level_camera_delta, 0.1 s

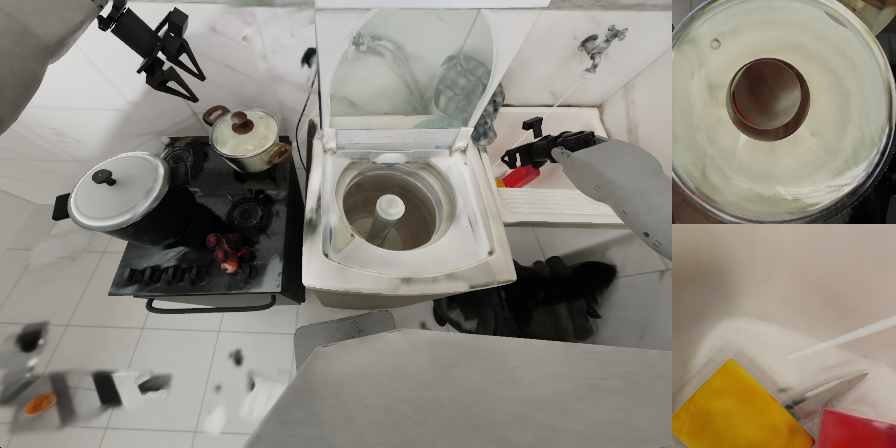R 652 592 549, 7 79 61, 93 -27 24, 89. L -331 333 512, 49 87 1, 2 0 -100, 80. Base. Head -12 66. Camera 555, 1 91 42, 100 -1 0

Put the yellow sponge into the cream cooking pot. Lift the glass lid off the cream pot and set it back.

R500513502492491498500 L503502505500501499496
